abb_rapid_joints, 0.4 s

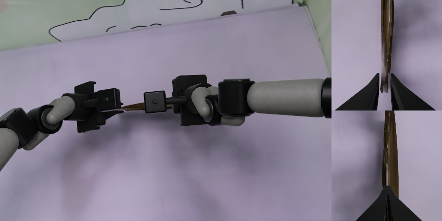R joints -73 38 -92 -107 37 34 -9, 411 -13 124, 31 36 -88, 95 -5 31, 0. L joints -49 56 -72 -89 21 -18 -39, 431 116 101, 12 -75 -65, -97 5 -24, 14. Camera 24 71 1092, 36 -6 -93, -16 -99 0
T_ROB_R: MoveAbsJ [-73.5,38.2,-92.1,-107.0,37.3,33.7,-9.1], vmax, fine, tool0;
T_ROB_R: g_MoveTo 0.1;
T_ROB_L: MoveAbsJ [-49.4,55.7,-71.9,-88.8,20.8,-18.2,-38.8], vmax, fine, tool0;
T_ROB_L: g_MoveTo 13.8;

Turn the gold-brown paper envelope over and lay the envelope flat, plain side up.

T_ROB_R: MoveAbsJ [-74.0,41.3,-95.9,-109.8,32.1,30.3,-4.6], vmax, fine, tool0;
T_ROB_R: g_MoveTo 14.0;
T_ROB_L: MoveAbsJ [-49.5,57.9,-75.2,-95.1,16.8,-16.1,-28.2], vmax, fine, tool0;
T_ROB_L: g_MoveTo 6.5;
